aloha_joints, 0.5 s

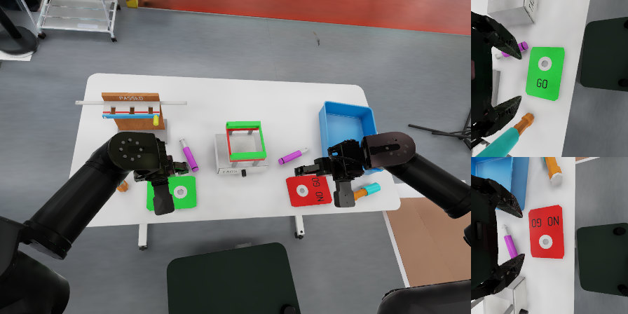R joints -39 -51 55 -91 63 -48 58, 414 -257 40, 17 0 -99, 5 100 1, 94. L joints -53 47 -68 -81 -59 -46 -55, 462 250 41, 18 0 -98, -8 100 -1, 94. Camera 176 188 850, 37 -21 -91, -16 -97 16
[-0.917, 0.827, -1.191, -1.415, -1.032, -0.803, -0.967, 1.00, -0.673, -0.888, 0.961, -1.593, 1.098, -0.837, 1.018, 1.00]

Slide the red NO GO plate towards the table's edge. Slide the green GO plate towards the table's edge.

[-0.962, 0.764, -1.224, -1.322, -1.103, -0.870, -0.893, 1.00, -0.701, -0.847, 0.982, -1.529, 1.144, -0.858, 0.983, 1.00]
